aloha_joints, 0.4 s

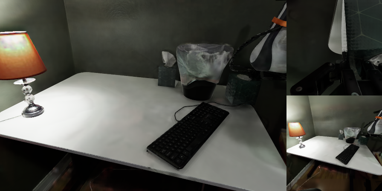R joints -75 17 14 -154 13 211 -9, 227 -495 138, 23 -57 -79, 93 37 0, 18. Camera 317 500 451, 43 -79 -43, -88 -47 0
[-1.312, 0.305, 0.238, -2.686, 0.224, 3.679, -0.160, 0.20]

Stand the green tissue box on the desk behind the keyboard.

[-1.515, 0.070, 0.294, -2.867, -0.153, 3.593, 0.025, 0.00]
